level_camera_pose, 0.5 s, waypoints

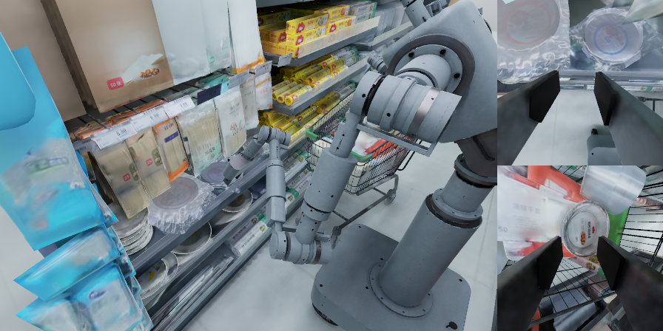R 706 658 1362, 31 86 41, 58 -51 63, 46. L -71 698 818, -38 87 32, 65 0 76, 46. Camera 850, 0 61 79, 100 0 0
R676665591531586541558449563046 L482675455462587532565500576046

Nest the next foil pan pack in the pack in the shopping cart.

done
